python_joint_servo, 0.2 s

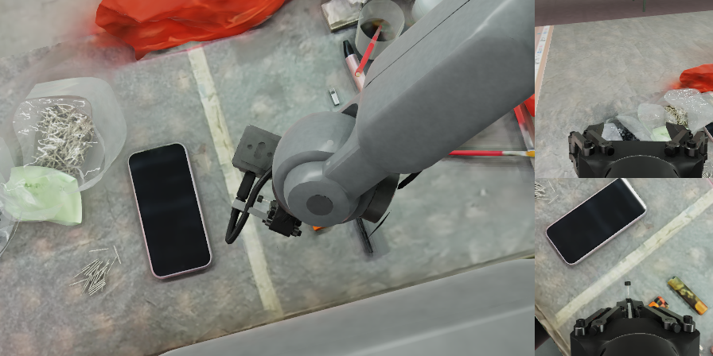R joints 34 64 -114 121 118 -20 36, 271 -80 48, 7 11 -99, 81 -58 0, 7. L joints 117 -70 -71 -136 -24 34 31, 291 331 220, 77 -21 -60, -25 -97 2, 89. Camera 110 -20 1092, 19 -5 -98, -26 -97 0
right.servo_j([0.595, 1.110, -1.987, 2.117, 2.066, -0.342, 0.629])
right.gripper.move(0.007)
left.servo_j([2.039, -1.219, -1.245, -2.372, -0.418, 0.599, 0.541])
left.gripper.move(0.089)

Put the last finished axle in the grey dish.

right.servo_j([0.647, 1.054, -2.046, 2.113, 1.978, -0.387, 0.546])
right.gripper.move(0.000)
